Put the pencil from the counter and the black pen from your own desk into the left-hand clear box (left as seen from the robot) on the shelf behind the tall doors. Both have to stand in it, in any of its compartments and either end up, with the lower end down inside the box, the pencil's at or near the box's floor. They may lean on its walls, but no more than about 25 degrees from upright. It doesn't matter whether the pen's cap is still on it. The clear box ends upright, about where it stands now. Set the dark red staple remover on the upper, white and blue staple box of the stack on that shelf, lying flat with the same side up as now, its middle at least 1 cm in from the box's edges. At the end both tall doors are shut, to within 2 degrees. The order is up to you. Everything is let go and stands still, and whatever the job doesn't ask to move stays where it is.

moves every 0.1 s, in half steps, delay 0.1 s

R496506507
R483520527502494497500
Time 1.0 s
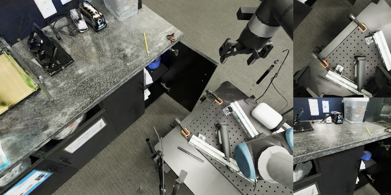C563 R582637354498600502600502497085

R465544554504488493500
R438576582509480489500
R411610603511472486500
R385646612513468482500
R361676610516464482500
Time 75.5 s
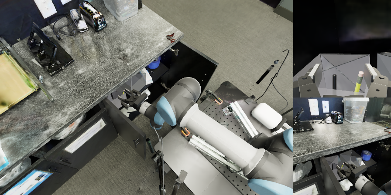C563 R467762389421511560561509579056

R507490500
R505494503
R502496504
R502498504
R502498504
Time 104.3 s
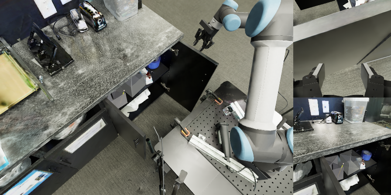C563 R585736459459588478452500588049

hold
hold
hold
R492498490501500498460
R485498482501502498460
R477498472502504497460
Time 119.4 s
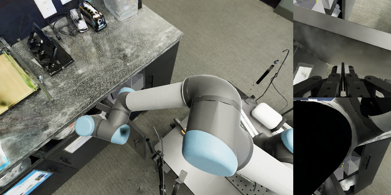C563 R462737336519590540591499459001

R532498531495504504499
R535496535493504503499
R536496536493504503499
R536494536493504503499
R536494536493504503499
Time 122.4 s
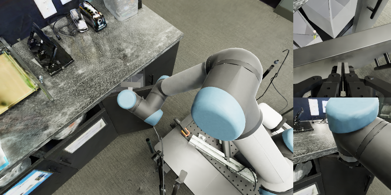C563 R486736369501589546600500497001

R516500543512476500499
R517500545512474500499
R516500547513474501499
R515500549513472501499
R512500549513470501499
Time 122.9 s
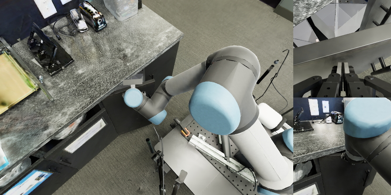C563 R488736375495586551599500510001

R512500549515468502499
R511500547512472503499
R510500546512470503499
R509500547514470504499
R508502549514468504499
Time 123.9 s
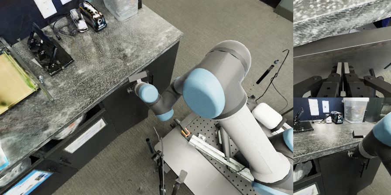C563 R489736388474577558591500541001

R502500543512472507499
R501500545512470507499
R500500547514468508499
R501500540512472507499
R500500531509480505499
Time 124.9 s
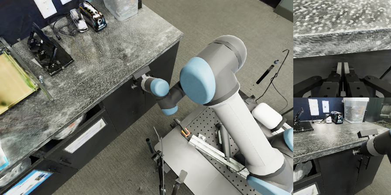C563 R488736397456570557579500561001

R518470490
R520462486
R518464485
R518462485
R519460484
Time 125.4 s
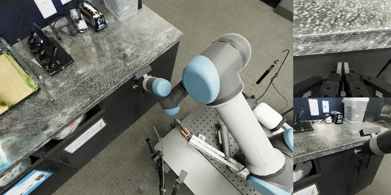C563 R490733396456570557579500562001

R519456484
R520454482
R518460485
R513470489
R510480492
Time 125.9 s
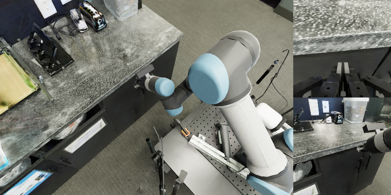C563 R493727393456570557579500562001

R507488497
R504492498
R503494499
R503494499
R503494499
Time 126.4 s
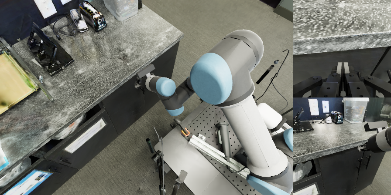C563 R493726392456570557579500562001

R502496501
hold
hold
hold
hold
R506492494500500500540
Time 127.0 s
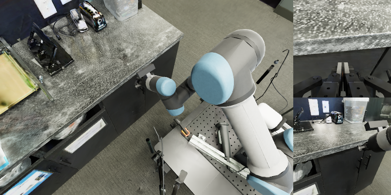C563 R494725392456570557579500561001

R512482488500500500540
R515474483500500500540
R519468481500500500540
R520464479500500500540
R521464478500500500540
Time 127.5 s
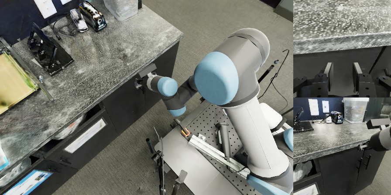C563 R495722391456570557579500561034

R518468478500500500540
R518466478500500500540
R519466476500500500536
R519464476500500500523
R520464475500500500508
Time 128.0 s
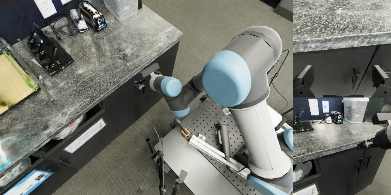C563 R499717388456570557579500561079

R520464475
R520462475
R517468475
R511476481
R507484485
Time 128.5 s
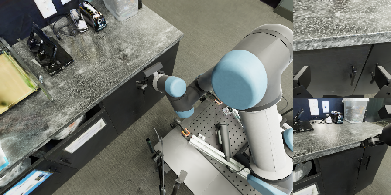C563 R502712385457570557579500561084

R502492489
R500496493
R499498495
R499500495
R498500496
R498500496
hold
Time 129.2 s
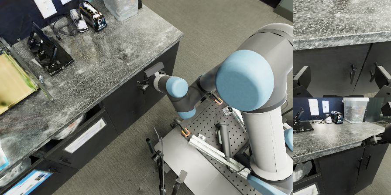C563 R503710383457570557579500561084

hold
hold
hold
hold
hold
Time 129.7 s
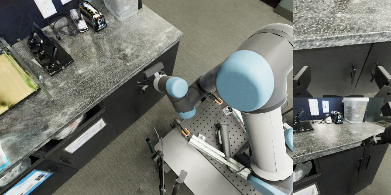C563 R502710383456570557579500561084

hold
hold
hold
hold
hold
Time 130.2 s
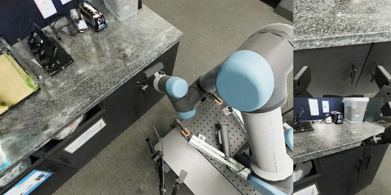C563 R502710383456570557579500561084

hold
hold
hold
hold
hold
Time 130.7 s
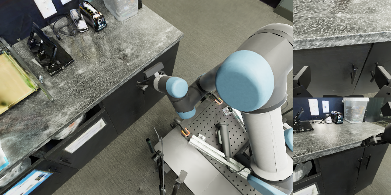C563 R502710383456570557579500561084

done
